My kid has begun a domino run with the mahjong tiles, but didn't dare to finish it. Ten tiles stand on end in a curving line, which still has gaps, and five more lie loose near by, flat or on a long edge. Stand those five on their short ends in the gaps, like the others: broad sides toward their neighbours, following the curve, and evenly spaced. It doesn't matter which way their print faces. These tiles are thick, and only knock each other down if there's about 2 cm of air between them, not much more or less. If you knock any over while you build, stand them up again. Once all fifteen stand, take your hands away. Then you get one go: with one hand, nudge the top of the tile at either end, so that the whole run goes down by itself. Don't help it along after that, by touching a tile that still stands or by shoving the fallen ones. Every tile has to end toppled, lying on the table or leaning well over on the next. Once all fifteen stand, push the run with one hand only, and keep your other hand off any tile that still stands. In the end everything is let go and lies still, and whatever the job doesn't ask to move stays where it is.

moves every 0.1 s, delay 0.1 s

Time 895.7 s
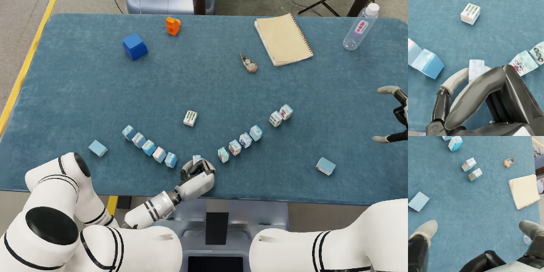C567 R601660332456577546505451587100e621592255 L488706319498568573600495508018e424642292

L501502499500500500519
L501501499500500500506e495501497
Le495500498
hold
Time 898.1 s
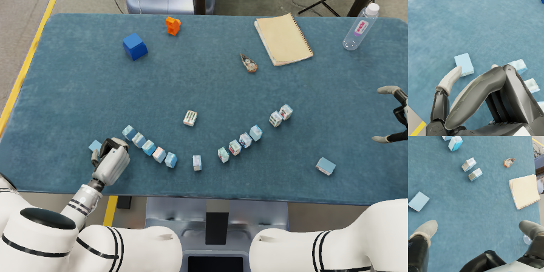C567 R601660332456577546505451587100e621592255 L418697328456566561581499559047e396628278

L457502506501491502500
L470504504501493502500
L480507502500495501500e498503490
L492506500
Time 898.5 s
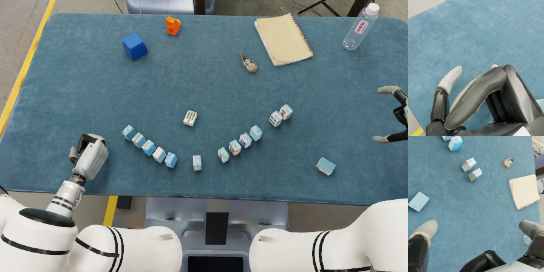C567 R601660332456577546505451587100e621592255 L402698331448564556573500568047e393628275

L498502499
hold
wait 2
L509506500
L517511500
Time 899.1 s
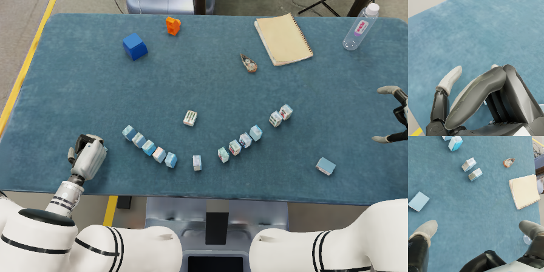C567 R601660332456577546505451587100e621592255 L401699331447564555573500569047e394629273

L522516499
L522516500
L518516500
L514516500
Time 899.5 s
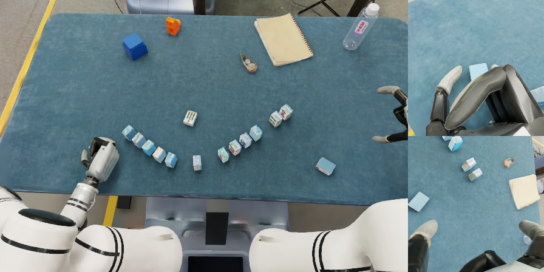C567 R601660332456577546505451587100e621592255 L409705331447564556573500569047e397634273

L507515499
L503514499
L500509500
L500506500
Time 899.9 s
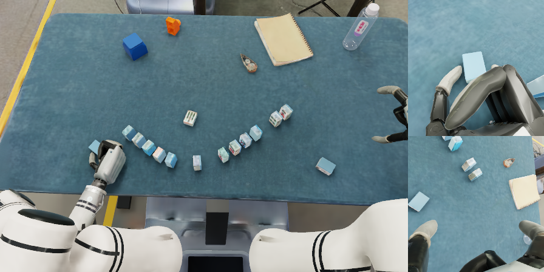C567 R601660332456577546505451587100e621592255 L412710331447564555573500569047e401639271

L500503500500500500467
L500502499500500500467
L500501499500500500488
L500501499500500500492
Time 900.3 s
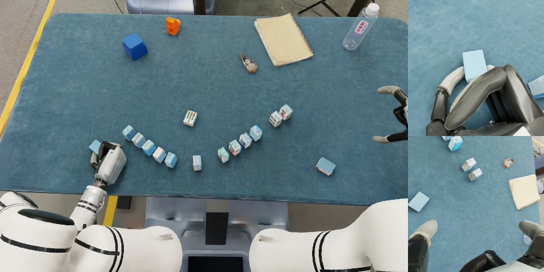C567 R601660332456577546505451587100e621592255 L412711331447564556573500569032e402640270

L500501499500500500492
L500501500500500500492
L500495500
L500490500
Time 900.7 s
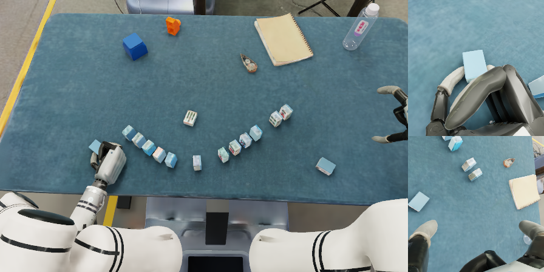C567 R601660332456577546505451587100e621592255 L412711330447564556573500569032e401639271

L501480502498499498490
L503473503497498496490
L507468505494496491490
L511468505491495487490
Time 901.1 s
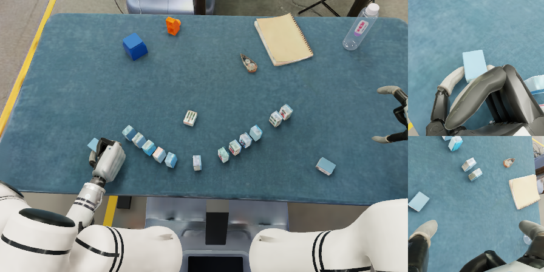C567 R601660332456577546505451587100e621592255 L414704330450570550571500571032e397631276

L517470504489496483490
L522475502488496479490
L529479500489497476490
L533481498490499473490
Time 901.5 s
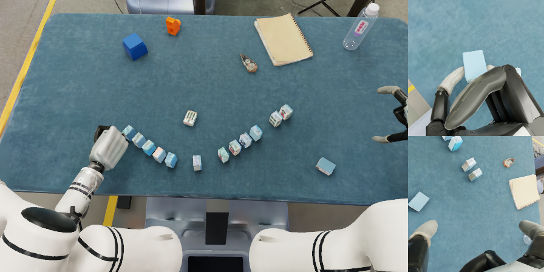C567 R601660332456577546505451587100e621592255 L423693330471590533565493576032e392616283

L537485494493503472490
L539488491495506472490
L541494486496510472490
L541495486499512473490
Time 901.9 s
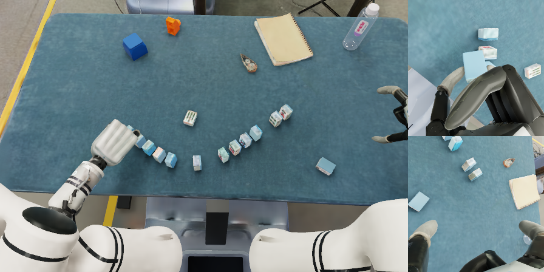C567 R601660332456577546505451587100e621592255 L439688326515597521561474575032e391609285

L544497483499513473490
L547497482498514473490
L551500483492510475490
L556503484487505477490
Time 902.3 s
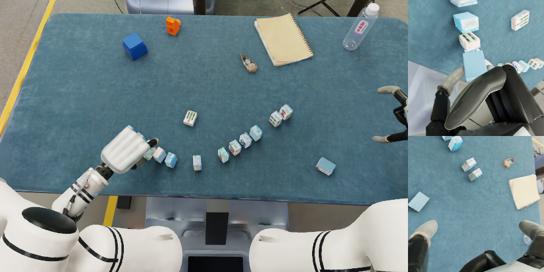C567 R601660332456577546505451587100e621592255 L458687318555583509558454567032e393617285

L544506493483493486490
L529510501480482496490
L517511505481479499490e503517489
L511513505483479500490e506522486
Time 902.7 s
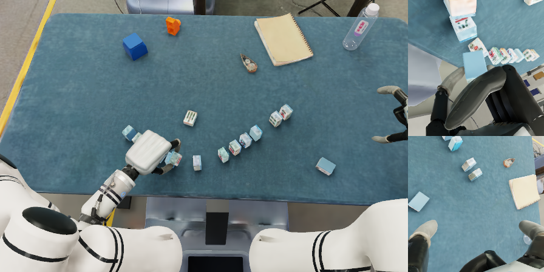C567 R601660332456577546505451587100e621592255 L474691316567574499540464584032e398625285

L506515505487481501490
L507515504490483500490
L503516504494489500490
L502515502497494499490
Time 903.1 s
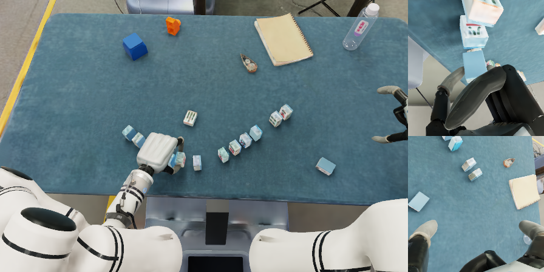C567 R601660332456577546505451587100e621592255 L476697318565576503518481596032e401634281

L499510502
L501502501
hold
hold
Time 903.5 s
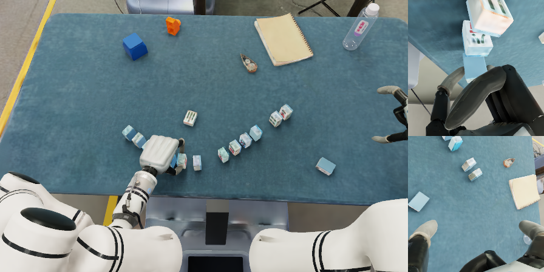C567 R601660332456577546505451587100e621592255 L477701318565575504514483597032e403637279

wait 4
L499506501500501500490
L499513500499502500490
L500514499
L501511499
L502508499
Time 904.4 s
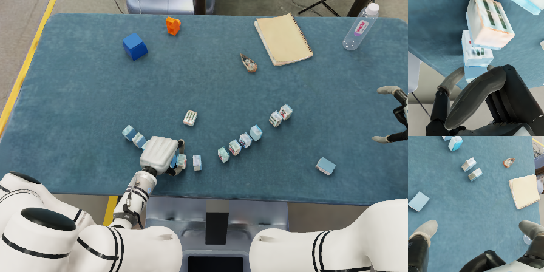C567 R601660332456577546505451587100e621592255 L476705319565576503515483597032e404637279

L501506499
L501503499500501500528
L501501498500501500528
L501501498500500500515
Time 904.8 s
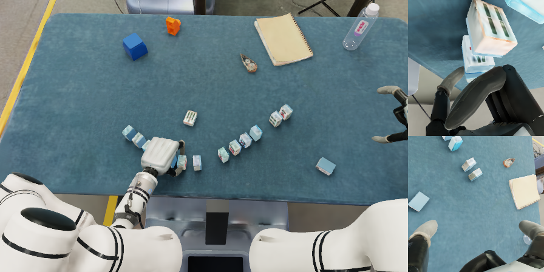C567 R601660332456577546505451587100e621592255 L476706319565576503516483597040e404638279

L501501499500500500505
hold
hold
hold
R497509496498503503460 L500495499
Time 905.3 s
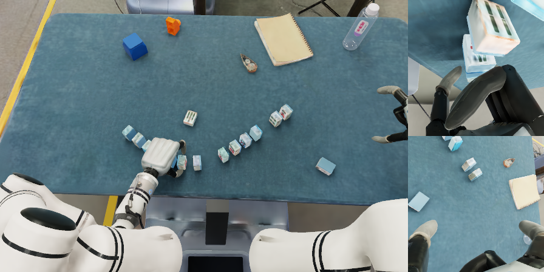C567 R601660332456577546505451587100e621593255 L477707318566575503516483597047e404638279

R495518493496505506460 L500489499
R490531487493508511476 L496482502
R489539484491511513492 L493478504501499499500
R484550480488513517500 L479477509503497499500
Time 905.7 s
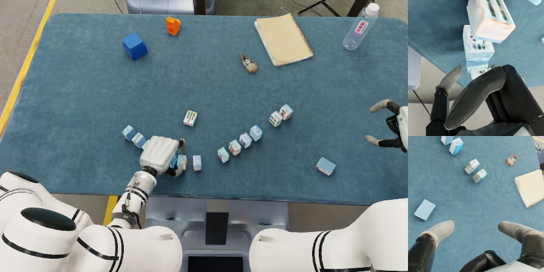C567 R599669328453576545518458589055e620599253 L476701318566575502516483597047e402635280

R482556478488515519500 L468479512505496499500
R482556477488515519500 L456478514506494500500
R483552478488514518500 L453475515507494499500
R486542483490512514500 L447472518508494499500
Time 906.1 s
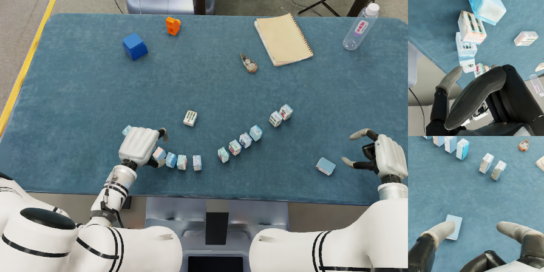C567 R592690320443569544545481588053e618614249 L463692323568573512509476597047e394626278

R488535486492510512500 L443471519508493500500
R492525490495507509500 L441470519508493500500
R494519492496505506500 L442469518508493500500
R497510496498502503500 L445471517508494501500
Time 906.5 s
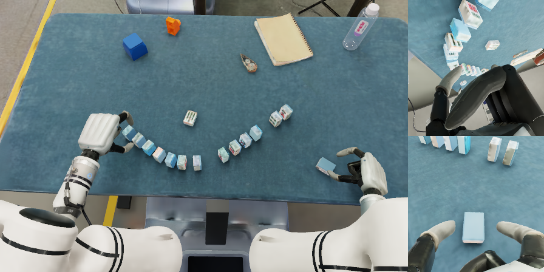C567 R588703315438565544557498582053e614622247 L441679331568568526499465594047e386611275

R499503499 L450473517508494500500
L458477515507495500500
L465481512505496501500
L475486508504497501500
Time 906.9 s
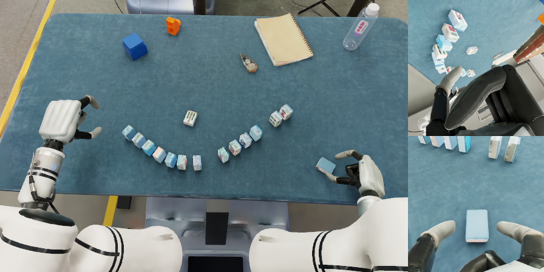C567 R587705314437564545558500581053e614623246 L422669338567564538491456590047e383601272

L481489506503497500500
L490495503
L496498502
hold
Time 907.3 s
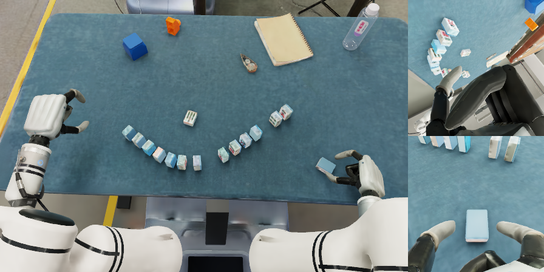C567 R588705314437564544558500582052e614623246 L416666340566563542489454588047e383598271

hold
R501507501
R501515503
R499516502
R499514501
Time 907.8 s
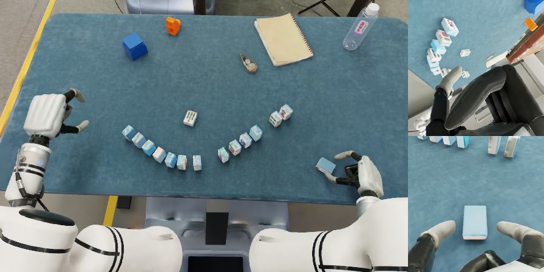C567 R588709314437564544558500582052e613625247 L416666340566563542488453588047e383598271

R499510501
R498506501
R499503501500500500469
R499501500500500500469
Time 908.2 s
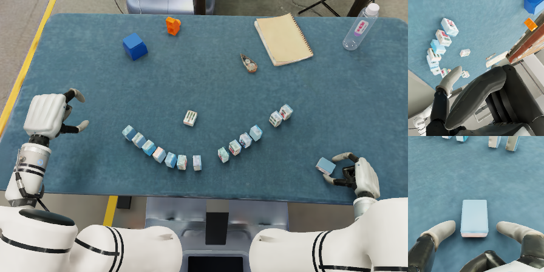C567 R588712314437564544558500582042e611628247 L416666340566563542488453588047e383598271

R499500500500500500491
R499500500500501500493
R499501500500501500493
R499501500500500501493
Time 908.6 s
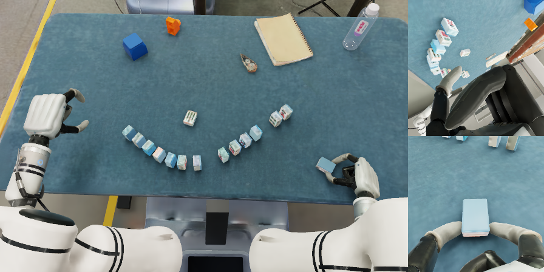C567 R588712315438564544558500582031e611628247 L416666340566563542488453588047e383598271

hold
hold
hold
R500494500
R500489500
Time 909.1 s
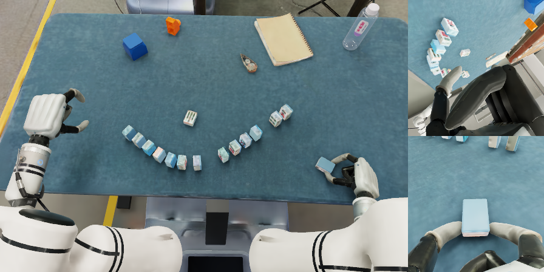C567 R588712315437564544558500582031e611628247 L416666340566563542488453588047e383598271

R498481503501499497490
R495476505501497494490
R489475510501494489490
R485477514501491485490
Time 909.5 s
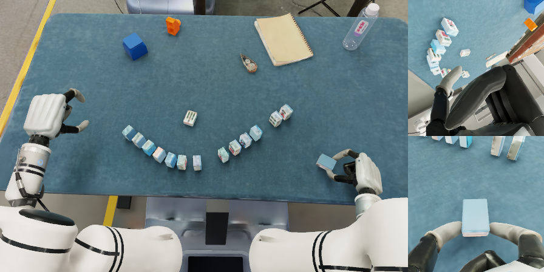C567 R586705315441570541554496584031e613624248 L416666340566563542488453588047e383598271

R478481517501489482490
R477485519501487479490
R471488521501486478490
R470491522501485476490
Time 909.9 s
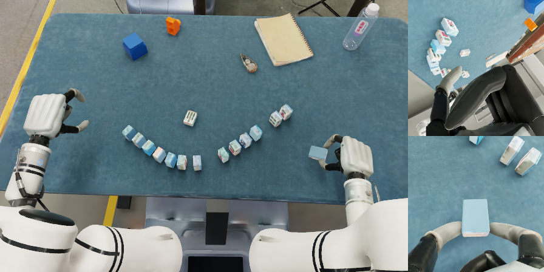C567 R578699322461586531533482593031e613625255 L416666340566563542488453588047e383598271

R467493522501485476490
R468495522501484475490
R467497522501484476490
R468498522501484476490
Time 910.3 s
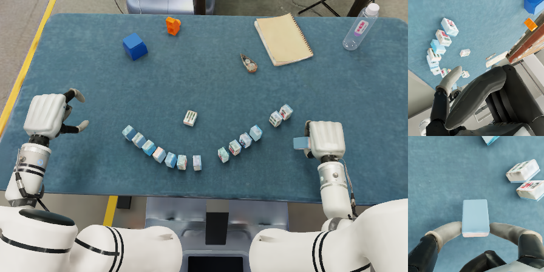C567 R567697331492597525501475597031e607630267 L416666340566563542488453588047e383598271

R470499521501485478490
R472499519501486479490
R476500516500489482490
R479501513500491486490
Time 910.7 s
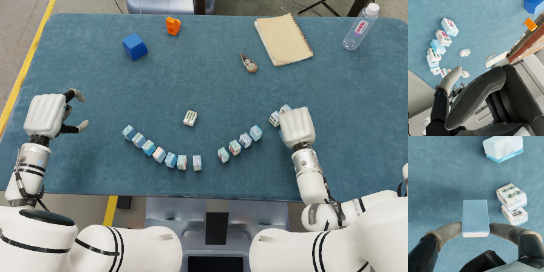C567 R556696339521594527472480594031e599633279 L416666340566563542488453588047e383598271

R485501509500493490490
R488501507500495493490
R494500504500498497490
R496500501
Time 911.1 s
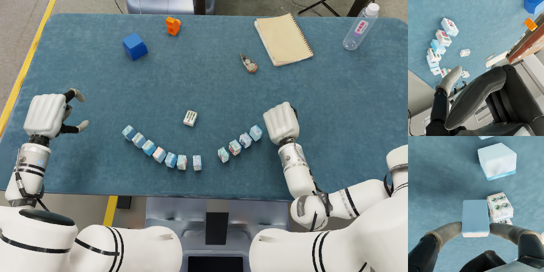C567 R551697342533590529461485591031e595634285 L416666340566563542488453588047e383598271

hold
hold
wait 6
R496503503501497496490
R492506506501495492490
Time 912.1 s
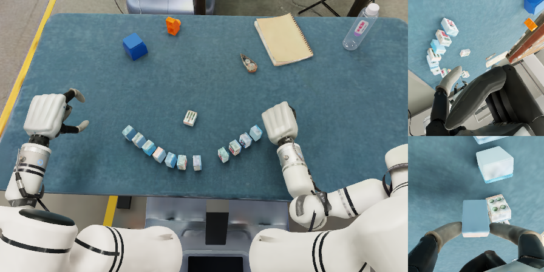C567 R551697343533590529460485590031e594634286 L416666340566563542488453588047e383598271

R488509507501493490490
R487510507501492489490
R488510507501492489490
R488509506500493490490
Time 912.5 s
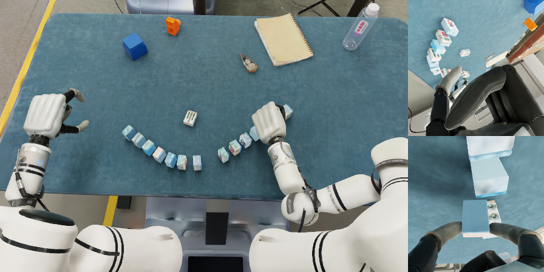C567 R546700346543583535450490586031e589635289 L416666340566563542488453588047e383598271

R490508505500494492490
R491507505501495493490
R494506503501496494490
R495507501500497497490
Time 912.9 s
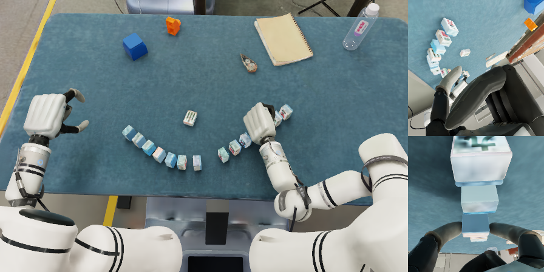C567 R543703348550578539443496582031e585636291 L416666340566563542488453588047e383598271

R498506501
R499505500
R500503499500500499528
R500502499500499499528
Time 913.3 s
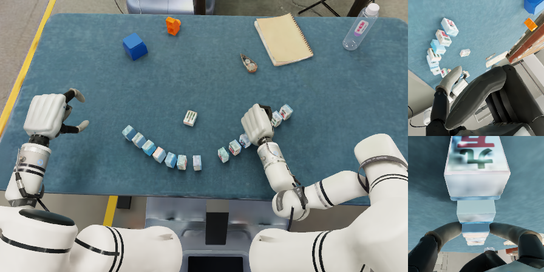C567 R542705349550577540441497581033e583637292 L416666340566563542488453588047e383598271

R500501499500500500515
R500501500500500500506
R500501500500500500505
hold
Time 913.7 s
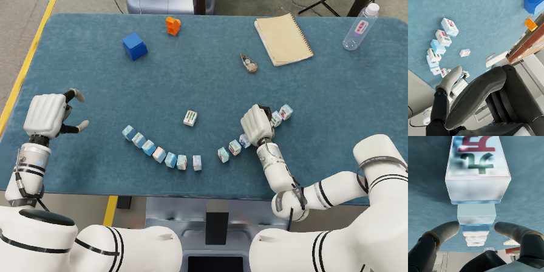C567 R542705349551576540441497581045e583637292 L416666340566563542488453588047e383598271

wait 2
R500495500
R500490500
R502482501
R502476501
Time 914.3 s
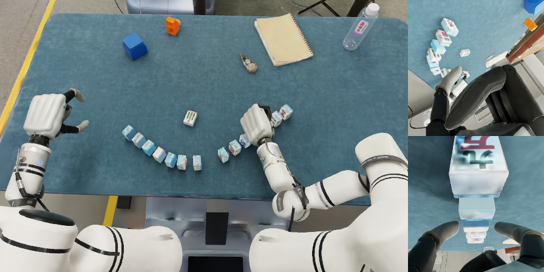C567 R541703348550577540441497581046e584636292 L416666340566563542488453588047e383598271

R487481503498496501500
R473489505497492502500
R460494506496489503500
R455497507495488503500
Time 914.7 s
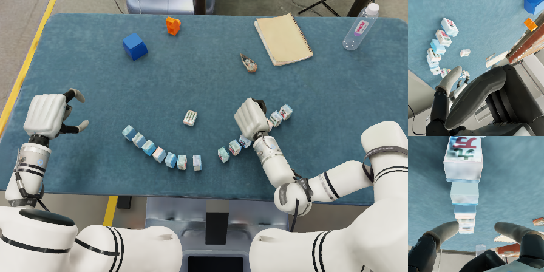C567 R534697349546579541435498576046e584631297 L416666340566563542488453588047e383598271

R447498507495486503500
R443498508495484503500
R441498509494484503500
R442498510494484503500
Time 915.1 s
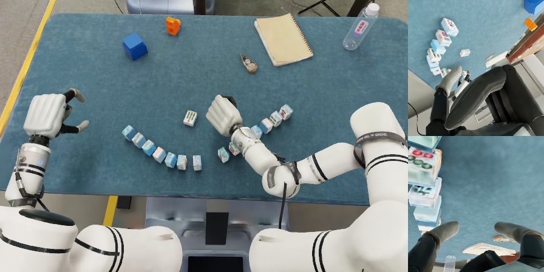C567 R511697352533585542420501561046e577625304 L416666340566563542488453588047e383598271

R446500508495485503500
R453503508496486502500
R463508506497489502500
R469510504498491501500
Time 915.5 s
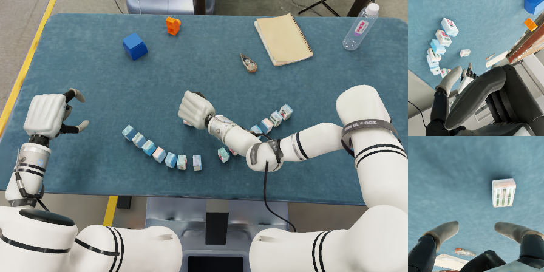C567 R490698355520589541410500543046e569620309 L416666340566563542488453588047e383598271

R478511502498494501500
R484509503499496501500
R493506502
R497501500
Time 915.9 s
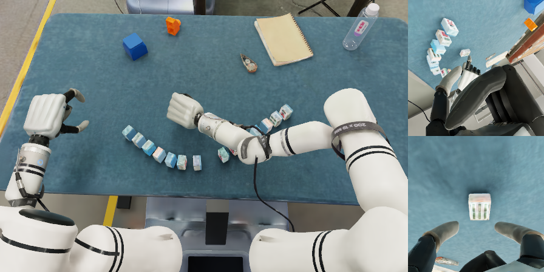C567 R482702356515591540407500536046e565622309 L416666340566563542488453588048e383598271

hold
hold
R499507500
R498514500
R499517499
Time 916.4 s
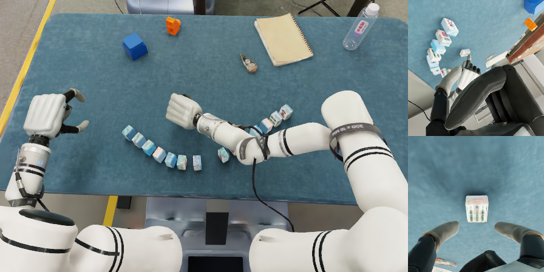C567 R481704356515590540407500536046e564624308 L416666340566563542488453588048e383598271

R499517499
R499514499
R500512499499499499500
R500508500
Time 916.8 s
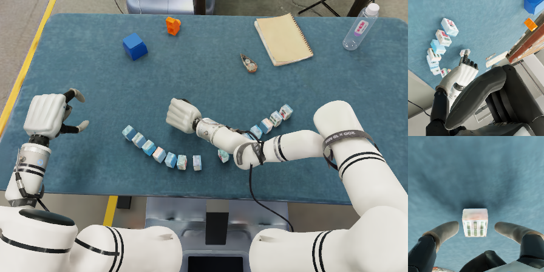C567 R481710356515591539407500536046e561628306 L416666340566563542488453588048e383598271

R501505500
R500503499500500500468
R501502499500500500468
R501501500500500500488
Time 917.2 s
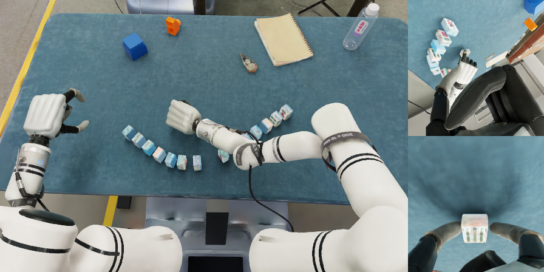C567 R480711356515591539406500535033e561629305 L416666340566563542488453588048e383598271

R501501500500500500493e497497502
R501501500500500500493e496497502
R501501500500499499493
hold
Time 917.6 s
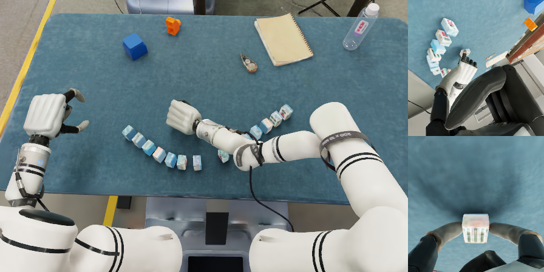C567 R480711356515591540406500535031e560629306 L416666340566563542488453588048e383598271

hold
hold
hold
hold
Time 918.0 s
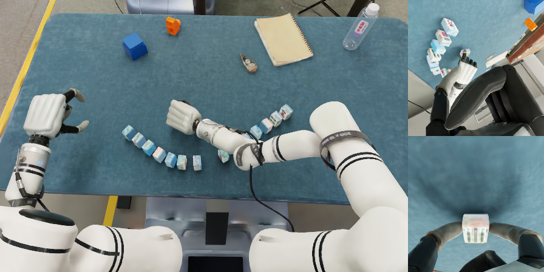C567 R480711356515591539406500534031e560628306 L416666340566563542488453588048e383598271

hold
R501495500
R501489500500501501490
R499484498496503505490
